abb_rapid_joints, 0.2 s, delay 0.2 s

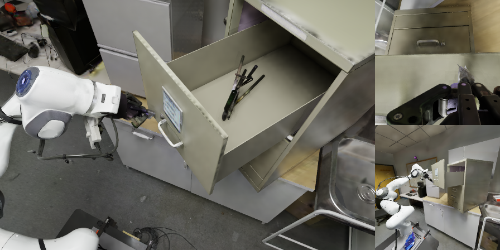R joints -79 -68 40 -118 41 108 -2, 472 -47 491, 54 -45 -72, 62 78 -2, 0. Camera 114 -339 1104, 50 23 -83, 44 -90 1
MoveAbsJ [-78.7,-67.6,40.5,-118.2,40.9,108.1,-1.6], vmax, fine, tool0;
g_MoveTo 0.0;

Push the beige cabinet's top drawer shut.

MoveAbsJ [-88.8,-56.9,49.8,-109.9,44.1,116.8,-3.3], vmax, fine, tool0;
g_MoveTo 0.4;
